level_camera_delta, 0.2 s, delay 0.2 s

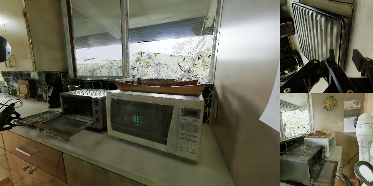R -867 358 761, 9 57 82, -23 81 -54, 38. Camera 422, 0 18 98, 100 0 0

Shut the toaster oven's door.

R555502462500527481462
